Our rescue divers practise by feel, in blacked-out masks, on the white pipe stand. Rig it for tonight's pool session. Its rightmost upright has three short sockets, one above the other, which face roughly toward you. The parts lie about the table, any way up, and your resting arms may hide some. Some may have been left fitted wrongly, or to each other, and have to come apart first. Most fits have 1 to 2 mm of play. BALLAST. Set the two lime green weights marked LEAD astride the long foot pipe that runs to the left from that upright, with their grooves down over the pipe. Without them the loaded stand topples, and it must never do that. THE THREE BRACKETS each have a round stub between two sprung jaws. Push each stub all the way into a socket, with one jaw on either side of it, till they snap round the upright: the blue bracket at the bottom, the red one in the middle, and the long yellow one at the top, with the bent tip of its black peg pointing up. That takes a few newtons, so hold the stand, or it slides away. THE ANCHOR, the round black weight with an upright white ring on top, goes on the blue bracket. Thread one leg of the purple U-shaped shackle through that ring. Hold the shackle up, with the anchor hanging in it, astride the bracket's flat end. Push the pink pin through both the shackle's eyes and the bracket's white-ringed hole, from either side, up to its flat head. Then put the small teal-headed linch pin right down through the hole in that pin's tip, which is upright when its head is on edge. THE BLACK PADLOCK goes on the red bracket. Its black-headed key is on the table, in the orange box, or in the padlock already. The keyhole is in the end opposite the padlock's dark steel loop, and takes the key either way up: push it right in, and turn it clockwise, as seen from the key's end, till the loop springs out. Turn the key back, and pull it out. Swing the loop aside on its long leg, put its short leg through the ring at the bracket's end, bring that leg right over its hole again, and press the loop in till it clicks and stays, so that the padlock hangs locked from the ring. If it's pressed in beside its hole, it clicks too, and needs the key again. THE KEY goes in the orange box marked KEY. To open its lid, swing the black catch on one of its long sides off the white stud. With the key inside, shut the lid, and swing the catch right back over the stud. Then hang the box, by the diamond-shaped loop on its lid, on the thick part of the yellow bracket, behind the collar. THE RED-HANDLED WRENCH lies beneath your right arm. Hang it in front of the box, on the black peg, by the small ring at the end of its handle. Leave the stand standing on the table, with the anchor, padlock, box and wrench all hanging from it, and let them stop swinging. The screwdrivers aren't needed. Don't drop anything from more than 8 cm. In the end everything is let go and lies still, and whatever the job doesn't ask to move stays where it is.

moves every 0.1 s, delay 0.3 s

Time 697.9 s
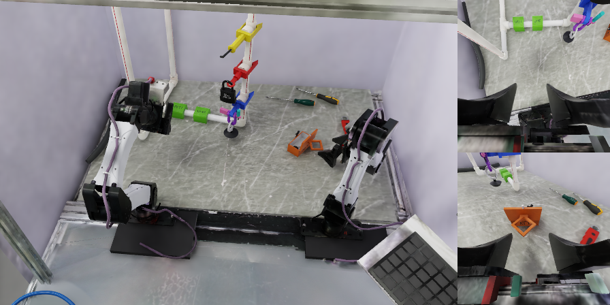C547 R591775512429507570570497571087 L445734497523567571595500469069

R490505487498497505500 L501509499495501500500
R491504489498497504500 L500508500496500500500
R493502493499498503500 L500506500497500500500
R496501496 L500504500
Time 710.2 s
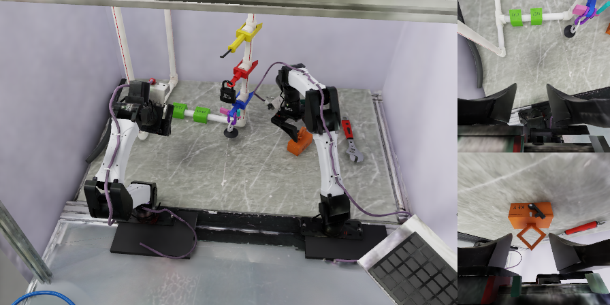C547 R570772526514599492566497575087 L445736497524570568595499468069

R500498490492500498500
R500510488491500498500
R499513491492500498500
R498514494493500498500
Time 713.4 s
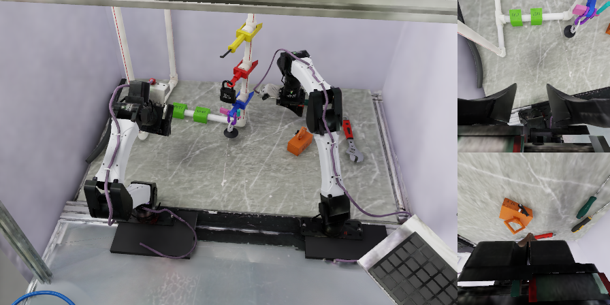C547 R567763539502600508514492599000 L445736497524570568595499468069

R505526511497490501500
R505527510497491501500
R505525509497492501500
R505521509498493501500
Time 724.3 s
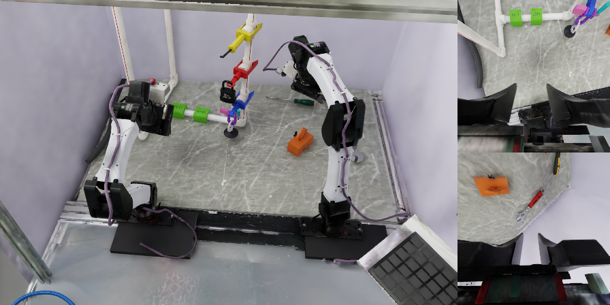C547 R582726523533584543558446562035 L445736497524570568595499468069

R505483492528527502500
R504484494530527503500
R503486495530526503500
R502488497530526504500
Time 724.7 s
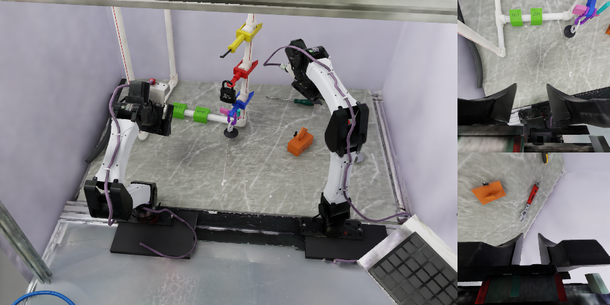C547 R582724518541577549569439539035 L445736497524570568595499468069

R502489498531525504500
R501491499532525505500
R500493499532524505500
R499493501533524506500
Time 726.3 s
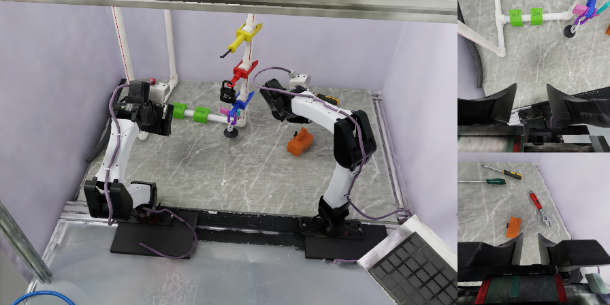C547 R570742513562544565578470446035 L445736497524570568595499468069

R491529508523510503500
R494522507519508501500
R497517506517507501500
R499510506516506500500
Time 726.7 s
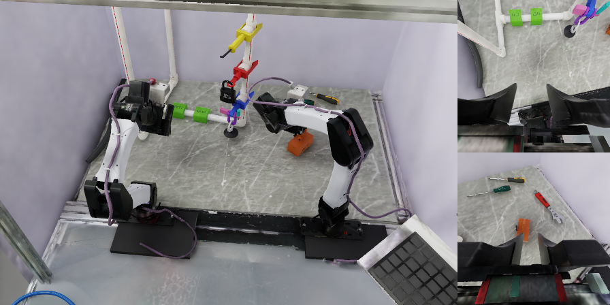C547 R566752514564538567576485437035 L445736497524570568595499468069

R500509504515505499500
R500510503512504498500
R501508502511504497500
R502504503511504497500
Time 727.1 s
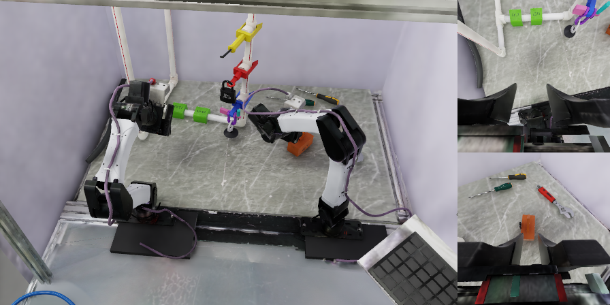C547 R563760515564535568574492434035 L445736497524570568595499468069

R503502502510504496500
R504502501509504496500
R504502501509504496500
R504503501509504496500
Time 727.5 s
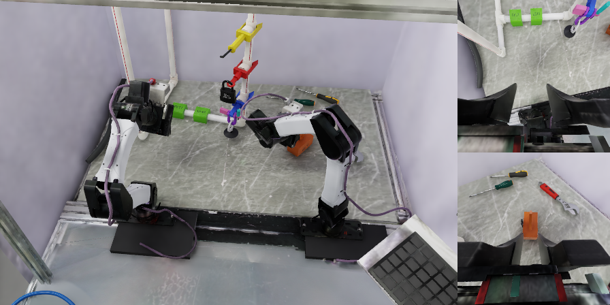C547 R562764515564534568574495433035 L445736497524570568595499468069

R505500500509503495500
R506497500508503495500
R507494501508503495500
R506492501508503495500
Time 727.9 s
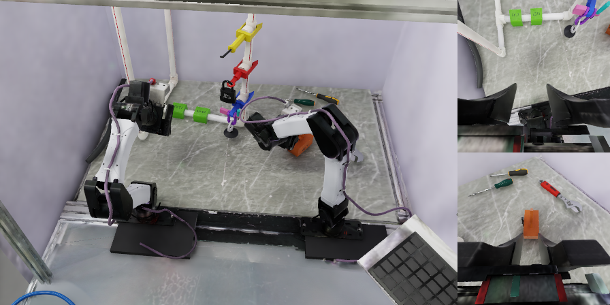C547 R561767515565534568573496432035 L445736497524570568595499468069

R507492501508503495500
R507492501507503495500
R507493500506503495500
R505493501505502496500
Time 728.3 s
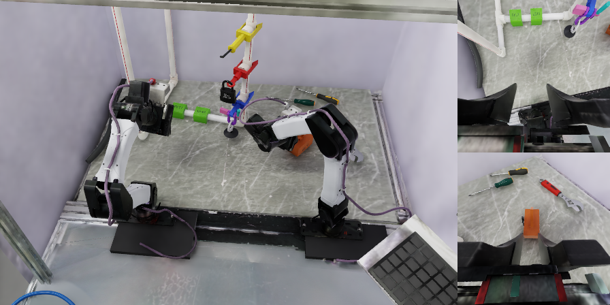C547 R561767515565533569573497432035 L445736497524570568595499468069

R504495500504502496500
R502497500502501497500
hold
hold
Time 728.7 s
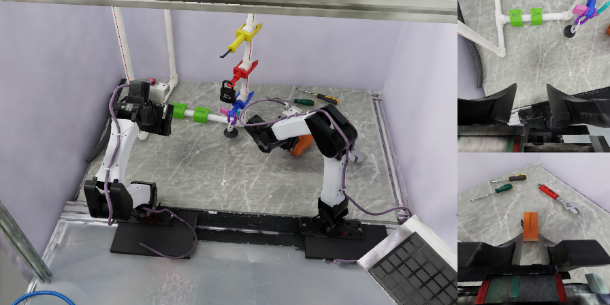C547 R562766515567528569572498431035 L445736497524570568595499468069

hold
hold
hold
R504506505
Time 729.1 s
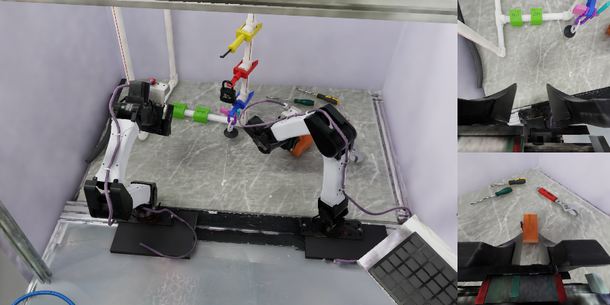C547 R563766515568525569571498430035 L445736497524570568595499468069

R507511509
R508512510
R508513511
R507512512
R505512511
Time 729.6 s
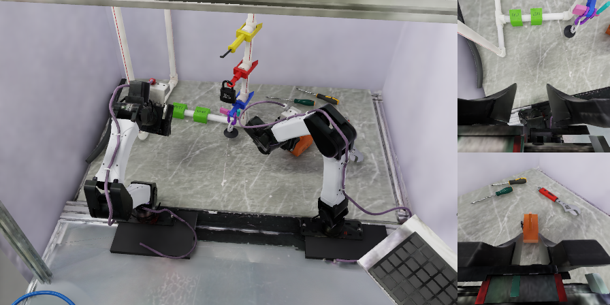C547 R564767516568525569572497431035 L445736497524570568595499468069

R504511509
R503511509499500503500
R503511508499500503500
R505512508498499503500
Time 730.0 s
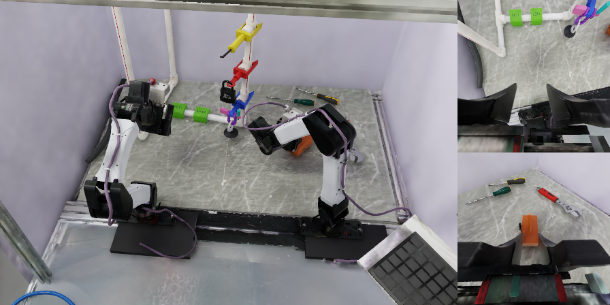C547 R566770518569524569571497430035 L445736497524570568595499468069

R505513507498499503500
R504511506498499503500
R501509506498498503500
R499508505498498503500
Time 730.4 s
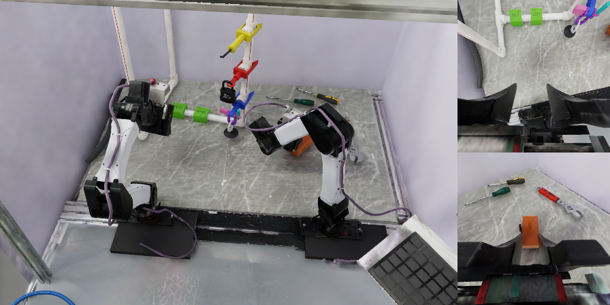C547 R567771519569523568571497429035 L445736497524570568595499468069

R499507504498498503500
R500507503498498503500
R500507503497498503500
R500506502498499503500
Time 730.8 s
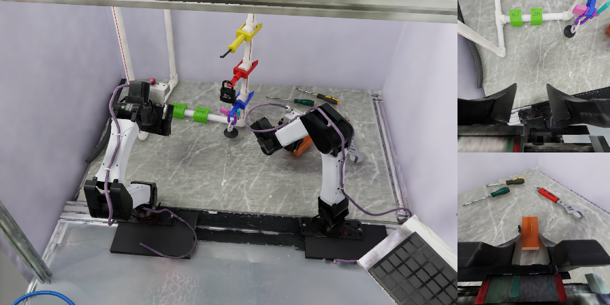C547 R567772520569523568571498429035 L445736497524570568595499468069

R499504502498499502500
R499502501
hold
hold
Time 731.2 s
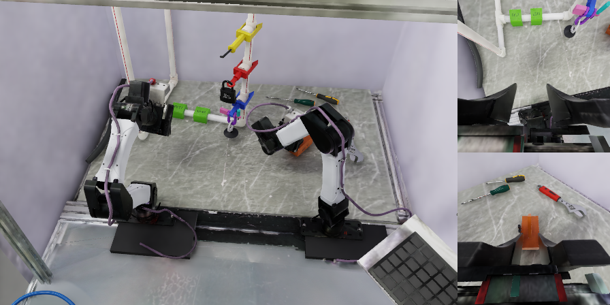C547 R567773521568525569571498430035 L445736497524570568595499468069

hold
hold
R500499500501500500465
R500499500501500500465
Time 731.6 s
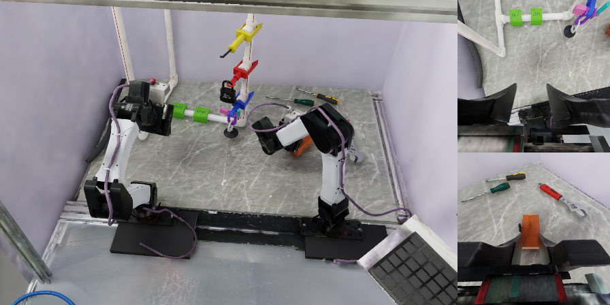C547 R567774521567527569572498431035 L445736497524570568595499468069

R500499500501500500478
R500499500500500500495
R500499500501501500495
R500499500501501500494
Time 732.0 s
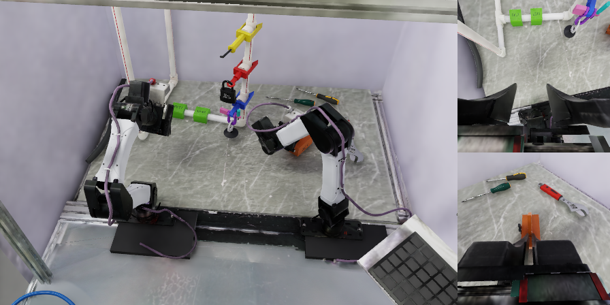C547 R567774521567526569572498431007 L445736497524570568595499468069

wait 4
R499482499500499500494
R497464499
R486448494497492502494
R475432490497487505494
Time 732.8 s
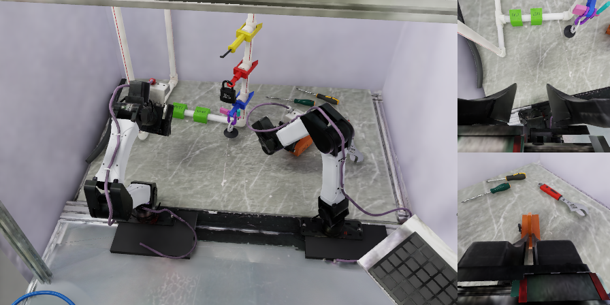C547 R567774521568526569572498430007 L445736497524570568595499468069

R464425486497481509494
R457427483496477509494
R459436479494475508494
R463444476492474506494
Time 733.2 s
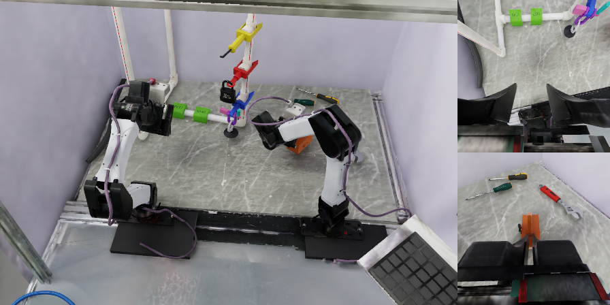C547 R563762518561532573577497437007 L445736497524570568595499468069

R465447475491473505494
R465445476493472506494
R465443476494472507494
R465443476496471508494
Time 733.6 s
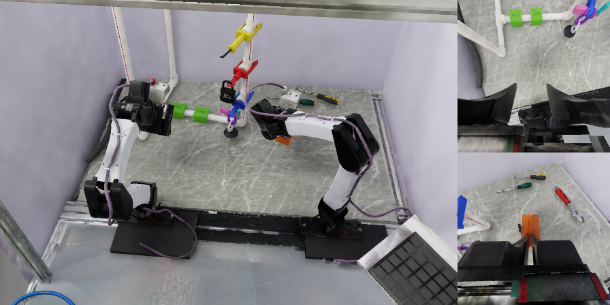C547 R552748512540543581590499456007 L445736497524570568595499468069

R465443477497470508494
R464444477498469508494
R463443478499469508494
R462441479500468508494
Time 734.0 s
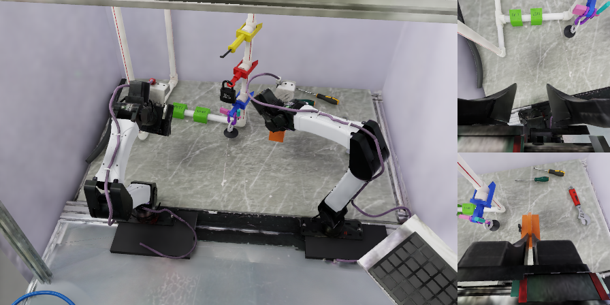C547 R543736506518552584598501479007 L445736497524570568595499468069

R461439480502468509494
R460438481504467510494
R459437483506467510494
R457436484507466511494
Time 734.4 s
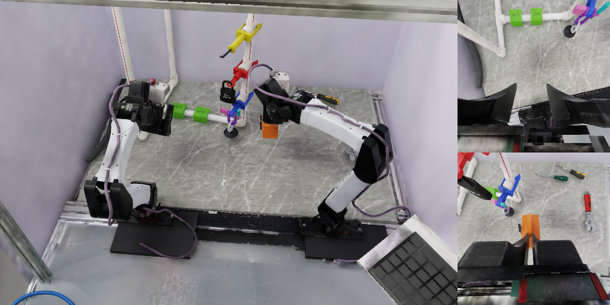C547 R535726500495558581600504504007 L445736497524570568595499468069

R456435487509466511494
R454436491511466511494
R452438494512466510494
R452437496514467510494
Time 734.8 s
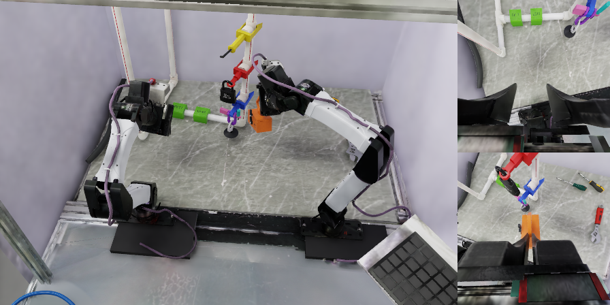C547 R526713497471557577595509529007 L445736497524570568595499468069

R453434498517467511494
R453431499519467513494
R455429502521468514494
R455426506523469515494
